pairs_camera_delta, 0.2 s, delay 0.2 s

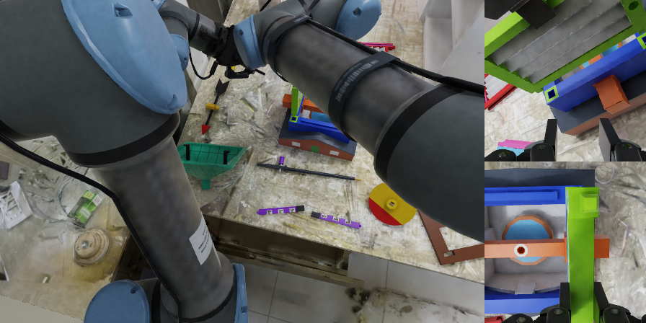R 150 -232 786, 12 39 91, -94 -25 23, 17. L 56 -256 844, 81 23 54, -42 87 25, 32. Camera 885, -13 -40 -91

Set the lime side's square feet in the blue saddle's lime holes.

R: position x=+0 y=+1 z=+4 rotation rx=-0.2 ry=+0.5 rz=-0.2 grip=-17 | L: rotation rx=+0.0 ry=+0.0 rz=-0.1 grip=+1
